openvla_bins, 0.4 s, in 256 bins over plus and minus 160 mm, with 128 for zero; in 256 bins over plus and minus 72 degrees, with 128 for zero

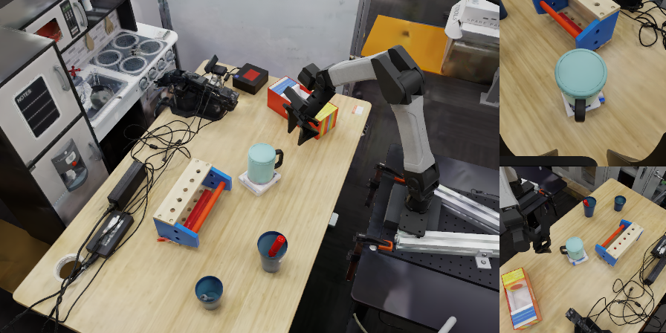R 151 -98 1417, -62 70 35, -45 -69 57, 60. Camera 1178, -1 -64 -77

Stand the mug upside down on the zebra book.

128 128 128 128 128 128 204
